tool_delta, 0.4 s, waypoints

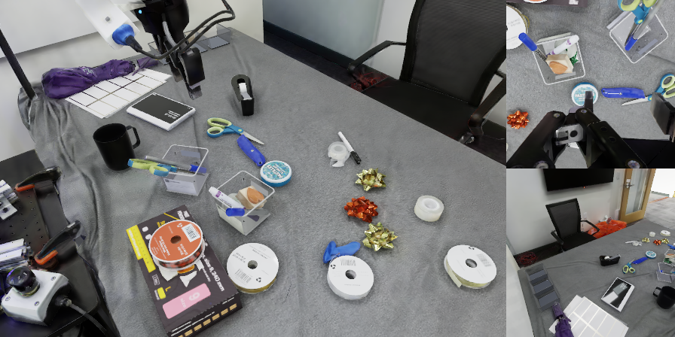R -131 296 550, 6 99 16, -54 -11 83, 60. Camera 613, -3 67 74, 100 5 0

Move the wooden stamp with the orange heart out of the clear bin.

R456420656510514469501
